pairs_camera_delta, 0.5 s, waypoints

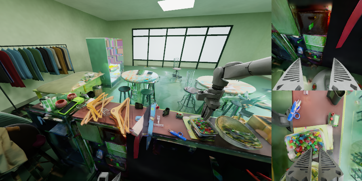R 502 199 693, 0 89 46, 23 -45 86, 25. L -176 591 662, 0 23 97, 100 1 0, 119. Base. Camera 597, 0 -89 -46

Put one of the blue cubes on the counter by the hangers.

R: position x=+2 y=+28 z=+11 rotation rx=-0.6 ry=+1.2 rz=+0.6 grip=+2 | L: position x=+0 y=+0 z=+0 rotation rx=+0.0 ry=+0.0 rz=-0.1 | base forward=+0 left=+0 turn_left=+0.0
